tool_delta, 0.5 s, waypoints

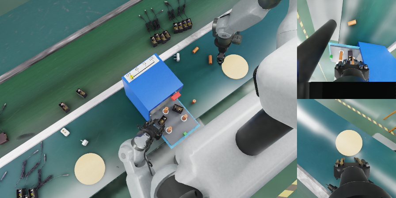R 420 1217 587, 21 97 -7, -30 0 -95, 48. L 71 1106 214, 41 76 50, -77 0 64, 35. Camera 1242, 1 96 28, 100 -1 0

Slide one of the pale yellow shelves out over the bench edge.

R498500510500500500499 L498502491500500499501
